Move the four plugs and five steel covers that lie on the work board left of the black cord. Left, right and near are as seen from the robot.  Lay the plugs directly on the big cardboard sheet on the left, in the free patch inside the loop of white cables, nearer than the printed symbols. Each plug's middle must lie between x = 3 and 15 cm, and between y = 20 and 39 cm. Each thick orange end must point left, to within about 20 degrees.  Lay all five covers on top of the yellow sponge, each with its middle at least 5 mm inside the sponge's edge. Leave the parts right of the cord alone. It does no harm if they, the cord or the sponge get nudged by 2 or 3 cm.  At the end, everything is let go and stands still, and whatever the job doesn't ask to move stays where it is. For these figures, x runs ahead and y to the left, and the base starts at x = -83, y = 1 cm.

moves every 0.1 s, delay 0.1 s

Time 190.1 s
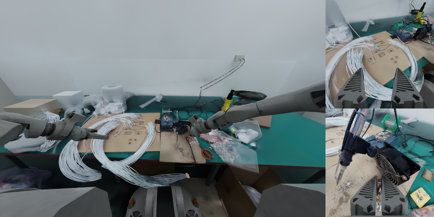C528 R545635389460579547572496569016e623519293 L399609362534571562588500452119e382557228 E500527

hold
R499490496500500500506
R498480492499501500500
R494468479499504500500
R490462466499506500500
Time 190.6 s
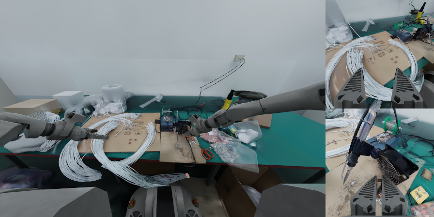C528 R544629384461580546574497567016e625517289 L399609362534571562588500452119e382557228 E500527

R485466466499505501500
R483473473500505501500
R483479474499505500500
R488487482499503500500e501493497
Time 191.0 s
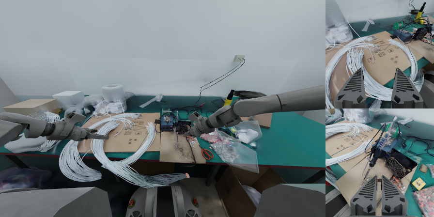C528 R538619370465581547579499561016e627514283 L399609362534571562588500452119e382557228 E500527

R482489489499504500500
R473487490499506500500
R466487487499505500500
R478495488499503500500
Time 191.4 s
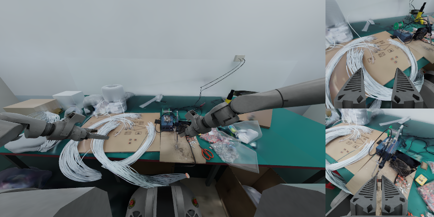C528 R530613365468582548584500555016e625510288 L399609362534571562588500452119e382557228 E500527

R475499495499503500500
R467499500499505500500
R461501498498505500500
R474504496498503500500
